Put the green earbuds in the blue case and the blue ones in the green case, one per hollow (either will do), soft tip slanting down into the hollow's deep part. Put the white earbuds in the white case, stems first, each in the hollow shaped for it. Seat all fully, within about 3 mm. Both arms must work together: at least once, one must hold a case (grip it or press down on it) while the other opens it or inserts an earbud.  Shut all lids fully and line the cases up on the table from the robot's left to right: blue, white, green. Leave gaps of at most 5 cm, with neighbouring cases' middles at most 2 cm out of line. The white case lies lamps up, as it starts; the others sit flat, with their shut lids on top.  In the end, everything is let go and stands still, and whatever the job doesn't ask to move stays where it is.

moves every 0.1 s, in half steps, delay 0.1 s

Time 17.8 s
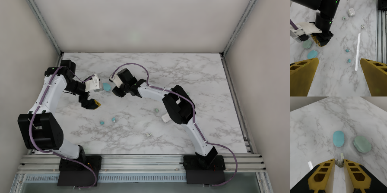C560 R454729393439570537554503584021 L443697361562578509515499401094

R501526548504544495500
R504536537502538494500
R507552525500530492500
R510564515499524489500
R508572507499516489500
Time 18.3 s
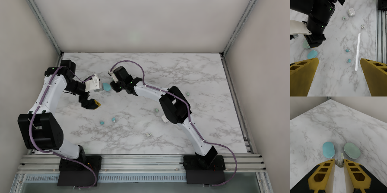C560 R452727403448567553573503568021 L443697361562578509515499401094

R506572502501512490500
R504564501502510492500
R502562501502508492500
R500554500504506495500
R500548500504506495500
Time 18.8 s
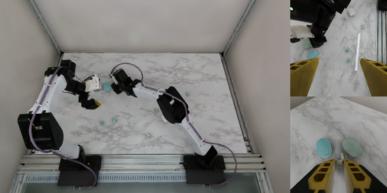C560 R453733404451569554575503566021 L443697361562578509515499401094

R499540502506506495500
R500540500506506495500
R500540500506506495514
R500540500504506495512
R502540499502504494507
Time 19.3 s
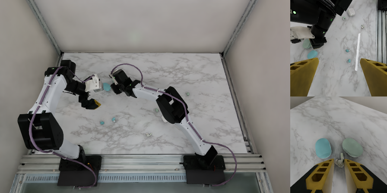C560 R453735404452568555576502565029 L443697361562578509515499401094

R505530497502502494500
R506514502
R503498505
R502478499
R509468490
